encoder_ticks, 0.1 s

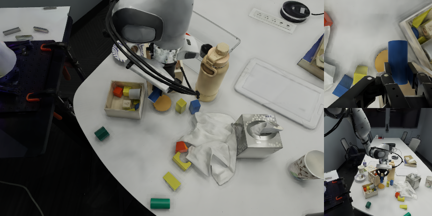R joints -14 35 4 -117 -15 146 -49, 545 -104 151, -12 -8 -99, -77 64 5, 28. Camera 538 -476 745, 2 45 -89, 100 -5 0
1891,2449,2094,715,1880,3706,1486,28

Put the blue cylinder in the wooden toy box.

1872,2393,2151,682,1930,3675,1448,0
